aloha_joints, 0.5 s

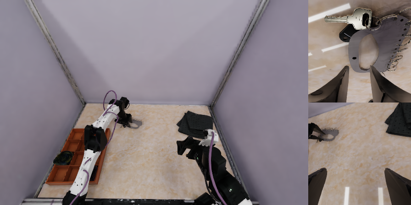R joints 27 33 46 -30 16 30, 234 -222 269, 94 16 -29, 3 -91 -41, 93. L joints -15 153 149 -78 1 -91, 508 129 34, 11 -5 -99, 96 -25 12, 31. Camera -68 -52 857, 70 -1 -71, 1 -100 2
[-0.258, 2.675, 2.603, -1.368, 0.019, -1.583, 0.34, 0.472, 0.571, 0.799, -0.523, 0.288, 0.518, 1.00]

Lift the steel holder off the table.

[-0.277, 2.682, 2.532, -1.321, 0.006, -1.592, 0.33, 0.472, 0.571, 0.799, -0.523, 0.288, 0.518, 1.00]
